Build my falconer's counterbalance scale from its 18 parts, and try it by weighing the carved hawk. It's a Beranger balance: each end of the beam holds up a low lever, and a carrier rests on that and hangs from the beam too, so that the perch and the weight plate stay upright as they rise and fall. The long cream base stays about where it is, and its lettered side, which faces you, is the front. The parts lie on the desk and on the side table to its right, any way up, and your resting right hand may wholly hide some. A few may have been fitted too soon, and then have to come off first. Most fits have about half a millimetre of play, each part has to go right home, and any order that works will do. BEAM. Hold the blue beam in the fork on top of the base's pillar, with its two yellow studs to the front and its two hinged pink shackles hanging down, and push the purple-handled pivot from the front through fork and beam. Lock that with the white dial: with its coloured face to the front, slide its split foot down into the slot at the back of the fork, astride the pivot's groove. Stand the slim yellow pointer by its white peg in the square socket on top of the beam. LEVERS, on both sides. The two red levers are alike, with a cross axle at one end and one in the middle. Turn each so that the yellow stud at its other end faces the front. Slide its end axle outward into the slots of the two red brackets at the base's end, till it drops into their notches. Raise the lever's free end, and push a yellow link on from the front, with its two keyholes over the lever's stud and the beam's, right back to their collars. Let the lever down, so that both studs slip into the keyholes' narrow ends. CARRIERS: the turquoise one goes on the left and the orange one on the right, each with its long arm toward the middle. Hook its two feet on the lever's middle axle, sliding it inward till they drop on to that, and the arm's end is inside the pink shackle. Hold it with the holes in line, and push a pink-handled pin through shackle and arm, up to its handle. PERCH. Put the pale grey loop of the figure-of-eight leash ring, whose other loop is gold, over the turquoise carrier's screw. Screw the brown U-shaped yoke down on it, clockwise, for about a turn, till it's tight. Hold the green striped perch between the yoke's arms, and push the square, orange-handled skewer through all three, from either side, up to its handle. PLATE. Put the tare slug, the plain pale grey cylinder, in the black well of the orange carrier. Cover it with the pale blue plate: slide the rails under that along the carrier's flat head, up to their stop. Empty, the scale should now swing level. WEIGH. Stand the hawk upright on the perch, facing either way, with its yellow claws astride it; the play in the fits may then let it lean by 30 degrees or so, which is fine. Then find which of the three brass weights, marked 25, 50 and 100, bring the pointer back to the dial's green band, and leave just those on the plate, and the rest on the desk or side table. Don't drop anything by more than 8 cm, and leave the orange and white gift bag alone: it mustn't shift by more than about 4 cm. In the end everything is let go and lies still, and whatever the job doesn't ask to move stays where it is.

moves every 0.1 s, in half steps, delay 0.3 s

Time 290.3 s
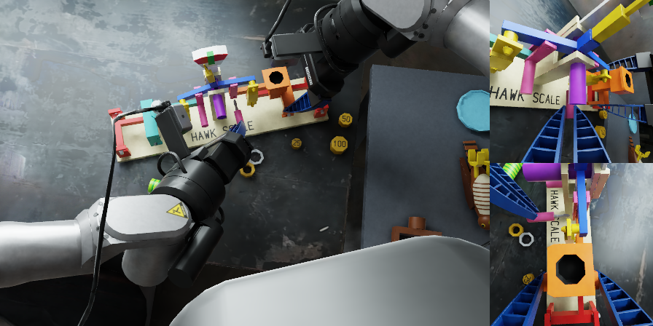C573 R517704347451586490479499598068e580617300 L499703330537555575568429519011e420630260

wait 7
R500500500501500498490
R500500500501502496490
hold
hold
hold
hold
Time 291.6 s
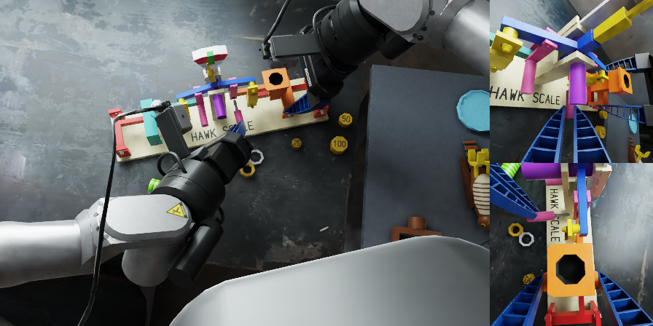C573 R517705347452587491480500598068e580617300 L499703330537555575568429519011e420630260

hold
hold
hold
hold
hold
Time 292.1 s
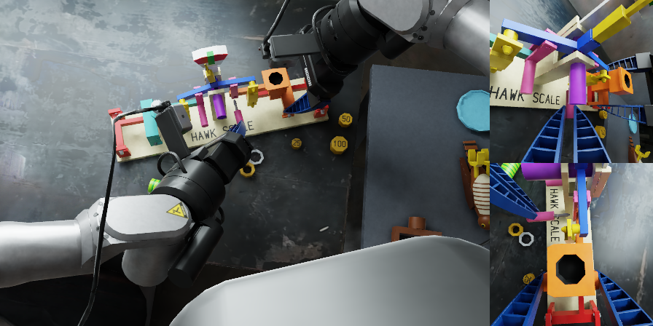C573 R517705347452587491480499598068e580617300 L499703330537555575568429519011e420630260

hold
L499500502500502500490
L499500504502506501490
L496500505
L493500508
L498500508
L497498510
L498498508
